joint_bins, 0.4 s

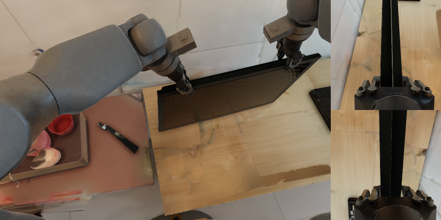R joints -91 -69 31 80 51 0 -63, 527 -440 326, 7 -30 -95, 100 9 5, 44. L joints 101 81 -71 -86 -104 25 41, 499 -101 324, 8 -46 -89, -100 -8 -5, 43. Camera 129 56 927, 45 -9 -89, -19 -98 0

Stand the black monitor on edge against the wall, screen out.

118 125 132 114 132 128 124 49 139 127 125 144 141 127 139 0
